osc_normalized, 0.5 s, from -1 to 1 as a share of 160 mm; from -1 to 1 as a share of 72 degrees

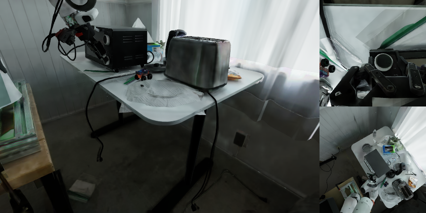R 395 124 76, 47 6 -88, -6 100 4, 59. Camera 114 -646 243, 57 67 -48, 77 -63 3

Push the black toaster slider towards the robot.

[0.091, -0.637, 0.404, -0.001, 0.001, -0.087, 0.28]
